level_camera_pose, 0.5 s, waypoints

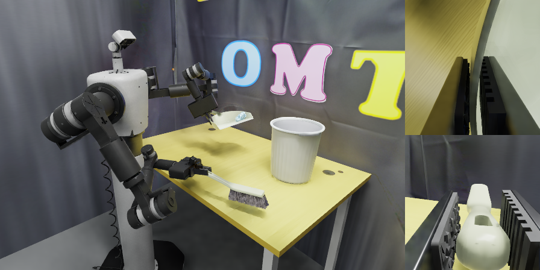R 18 499 937, 87 -12 -49, -49 -1 -87, 22. L 49 414 1346, 47 88 1, 88 -47 -8, 6. Camera 627, 0 34 94, 100 0 0
R505625484587488451451499413022 L512604586547588501588453492006

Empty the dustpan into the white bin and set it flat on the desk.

R505625484587488451451499413000 L512601583550587500586451485000
